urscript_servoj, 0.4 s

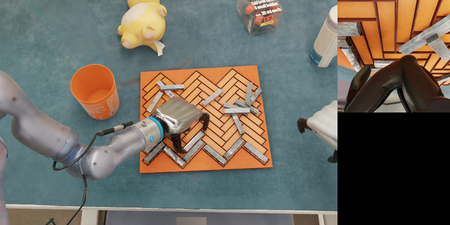R joints 30 -65 -6 -106 -79 55 -33, 302 -259 86, -22 27 -94, 77 64 0, 72, tips -38 85 122, -51 144 130, -52 80 88, -62 79 67, -76 79 55. L joints -68 -96 1 -91 37 50 29, 333 10 23, -36 -42 -83, 76 -65 0, 71, tips 23 83 127, 39 142 134, 41 76 89, 54 80 72, 68 78 57. Camera -3 -3 862, 44 8 -90, 5 -100 -6
servoj([0.5162, -1.1261, -0.1000, -1.8533, -1.3760, 0.9569, -0.5685]) # right
rq_move(78) # right
set_thumb([-0.038, 0.085, 0.122]) # right
set_index([-0.051, 0.144, 0.130]) # right
set_middle([-0.052, 0.080, 0.088]) # right
set_ring([-0.062, 0.079, 0.067]) # right
set_little([-0.076, 0.079, 0.055]) # right
servoj([-1.1841, -1.6775, 0.0157, -1.5829, 0.6537, 0.8674, 0.5121]) # left
rq_move(80) # left
set_thumb([0.023, 0.083, 0.127]) # left
set_index([0.039, 0.142, 0.134]) # left
set_middle([0.041, 0.076, 0.089]) # left
set_ring([0.054, 0.080, 0.072]) # left
set_little([0.068, 0.078, 0.057]) # left

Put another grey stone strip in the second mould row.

rq_move(67) # right
set_index([-0.051, 0.143, 0.130]) # right
servoj([-1.2142, -1.6231, -0.0013, -1.6597, 0.5871, 0.8904, 0.5428]) # left
rq_move(75) # left
set_thumb([0.023, 0.084, 0.126]) # left
